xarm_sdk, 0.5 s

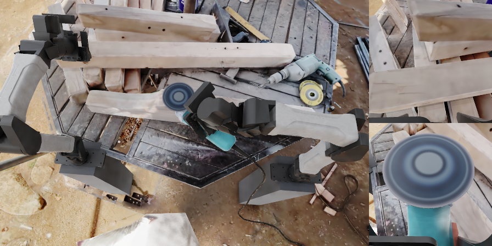R 93 -34 228, 47 55 -69, 81 -59 9, 65. L 339 442 214, 74 2 -67, 1 -100 -1, 74. Camera -214 6 901, 41 2 -91, 7 -100 1
right.set_servo_cartesian([93.4, -34.1, 227.5, 172.6, -46.0, 59.3])
right.set_gripper_position(746)
left.set_servo_cartesian([339.0, 441.8, 213.6, -179.0, -47.9, -0.1])
left.set_gripper_position(850)

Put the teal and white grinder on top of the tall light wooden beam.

right.set_servo_cartesian([151.5, -11.2, 247.1, 177.6, -48.9, 73.9])
right.set_gripper_position(291)
left.set_servo_cartesian([338.9, 441.8, 213.3, -179.0, -47.9, -0.1])
